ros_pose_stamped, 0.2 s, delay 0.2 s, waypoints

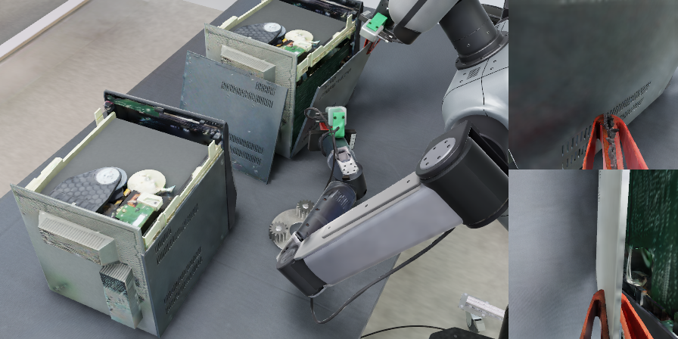R 332 -396 215, 28 22 -94, 96 -14 25, 4. L 359 -181 117, 60 -80 -9, -80 -59 -7, 0. Camera -18 904 1015, 34 -65 -68, -89 -46 0
right_pose: {position: {x: 0.3324, y: -0.3958, z: 0.2150}, orientation: {x: 0.733, y: 0.656, z: 0.178, w: 0.011}}
right_gripper: {position: 0.0040}
left_pose: {position: {x: 0.3595, y: -0.1811, z: 0.1165}, orientation: {x: 0.647, y: -0.352, z: 0.615, w: 0.280}}
left_gripper: {position: 0.0000}

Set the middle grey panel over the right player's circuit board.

right_pose: {position: {x: 0.3342, y: -0.3955, z: 0.2127}, orientation: {x: 0.735, y: 0.654, z: 0.179, w: 0.016}}
right_gripper: {position: 0.0000}
left_pose: {position: {x: 0.3609, y: -0.1837, z: 0.1189}, orientation: {x: 0.641, y: -0.357, z: 0.620, w: 0.279}}
